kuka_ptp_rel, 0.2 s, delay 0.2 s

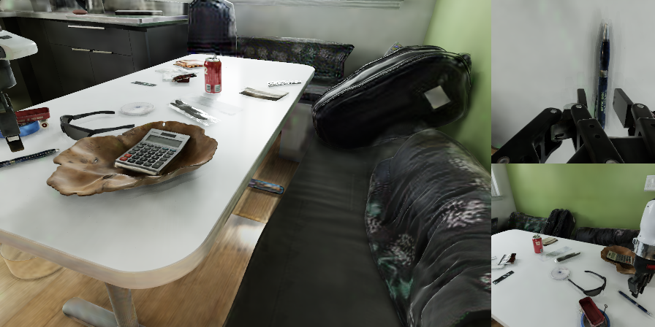R joints 31 13 -4 -155 11 170 22, 359 169 51, -1 1 -100, 11 99 1, 34. Camera 274 -522 328, 66 56 -51, 66 -75 4

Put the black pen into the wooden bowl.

PTP_REL {A1 -0.56, A2 -0.03, A3 0.43, A4 -0.05, A5 -0.72, A6 0.05, A7 0.49}
GRIP(33.9)
